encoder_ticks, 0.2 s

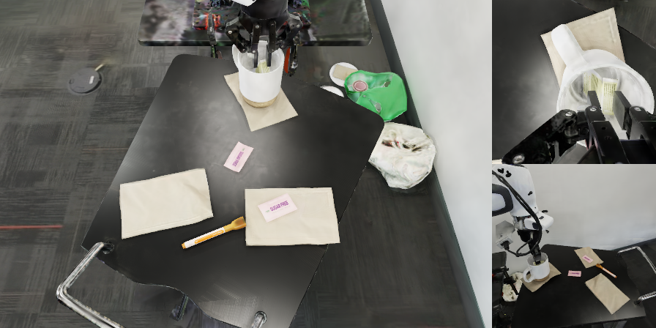R joints -1 -6 1 -161 0 157 -7, 374 3 108, 0 0 -100, -11 99 0, 21. Camera 831 -27 557, -46 0 -89, 1 100 -1
2038,1984,2062,211,2045,3832,1970,21

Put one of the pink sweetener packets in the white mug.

2039,1978,2062,212,2045,3826,1971,21
